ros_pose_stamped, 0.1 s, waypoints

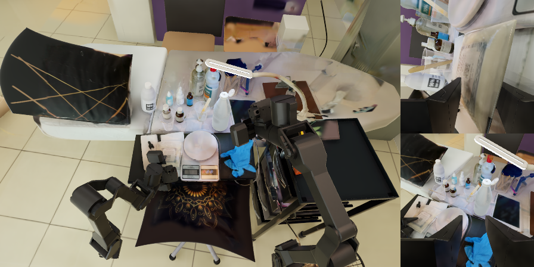R 349 -127 378, 71 41 -57, 50 -86 1, 26. L 350 161 52, 90 -16 -41, -44 -22 -87, 32. Camera -129 0 987, 56 2 -83, 8 -100 3
right_pose: {position: {x: 0.3486, y: -0.1269, z: 0.3783}, orientation: {x: -0.854, y: -0.233, z: -0.450, w: 0.119}}
right_gripper: {position: 0.0260}
left_pose: {position: {x: 0.3498, y: 0.1615, z: 0.0516}, orientation: {x: -0.630, y: 0.555, z: -0.464, w: 0.283}}
left_gripper: {position: 0.0321}

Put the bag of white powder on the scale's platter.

right_pose: {position: {x: 0.3486, y: -0.1269, z: 0.3783}, orientation: {x: -0.853, y: -0.234, z: -0.451, w: 0.118}}
right_gripper: {position: 0.0281}
left_pose: {position: {x: 0.3498, y: 0.1615, z: 0.0616}, orientation: {x: -0.595, y: 0.581, z: -0.457, w: 0.315}}
left_gripper: {position: 0.0318}
